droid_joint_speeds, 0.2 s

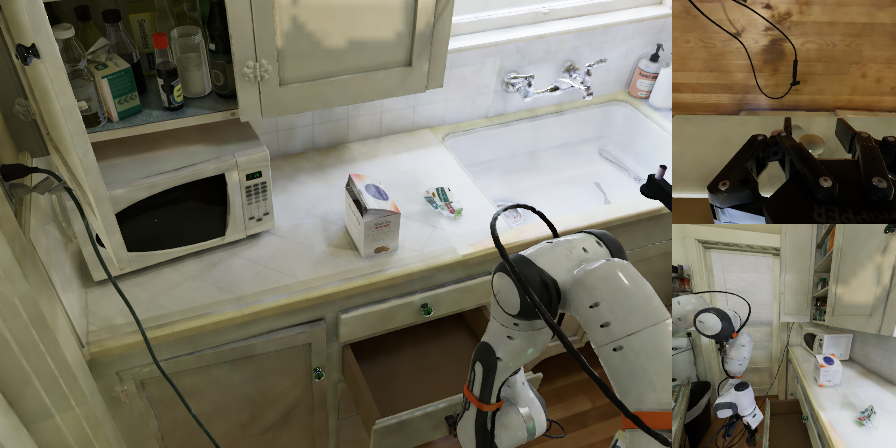R joints -28 64 0 -131 0 204 4, 371 -195 -265, 12 -7 -99, 54 84 0, 54. Camera 158 572 1075, 46 -58 -68, -78 -62 0

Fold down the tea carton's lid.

[0.04, -0.79, -0.02, -0.54, 0.03, -0.29, 0.01, 0.39]
